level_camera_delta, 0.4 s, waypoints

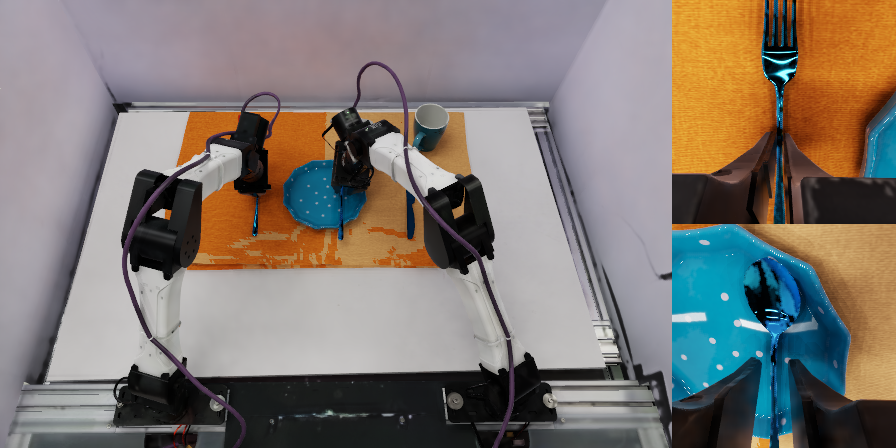R 26 925 646, -17 91 38, 98 20 -4, 21. L -178 942 650, -1 88 48, 100 1 2, 4. Camera 964, 1 86 51, 100 -1 0

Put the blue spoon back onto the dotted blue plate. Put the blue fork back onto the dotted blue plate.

R502467499501500499501 L500470499501500501496
